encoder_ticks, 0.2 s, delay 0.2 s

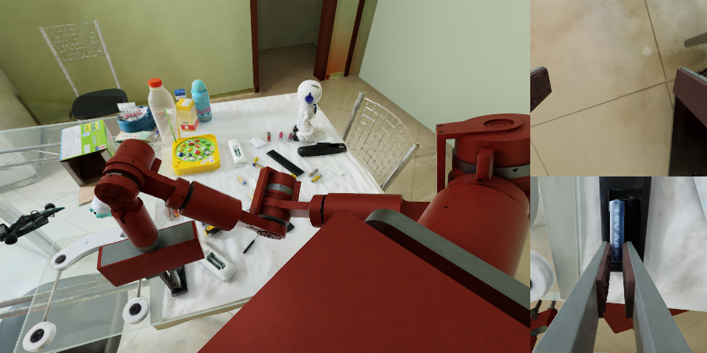R joints 156 -109 -121 -64 27 126 72, 404 -60 28, 0 0 -100, -42 -91 0, 8. L joints -55 -82 105 -80 12 32 -26, 196 435 -409, 25 0 -97, 0 -100 0, 94. Torso joints 562. Base. Head -46 45. Camera 95 -42 585, 51 -50 -70, -71 -71 -1
3822,803,668,1318,2350,3486,2863,8,1417,1110,3244,1140,2189,2407,1753,94,562,0,0,2048,1527,2556

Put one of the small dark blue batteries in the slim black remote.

3816,805,665,1319,2348,3480,2863,0,1417,1110,3244,1140,2189,2407,1753,94,562,0,0,2048,1527,2556
